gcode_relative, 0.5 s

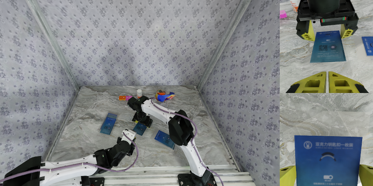R 330 -19 51, 2 -7 -100, -46 -89 6, 75. L 211 49 117, 77 -44 -46, -50 -86 -2, 0. Camera -76 25 811, 68 -3 -73, -3 -100 1

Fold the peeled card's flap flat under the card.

T1 G91 G1 X1.0 Y0.6 Z1.6 A0.0 B-0.1 C-0.1 S64.8
T2 G91 G1 X0.7 Y-0.6 Z0.5 A0.0 B0.3 C0.0 S0.0
